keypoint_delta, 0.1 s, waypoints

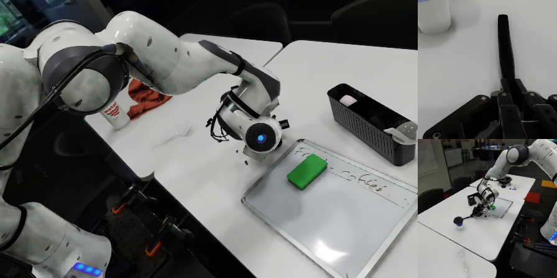R -65 664 730, 1 64 77, 100 1 -2, 13. Camera 681, -28 63 73, 91 41 0

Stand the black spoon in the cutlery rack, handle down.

R500480500513500500488500501
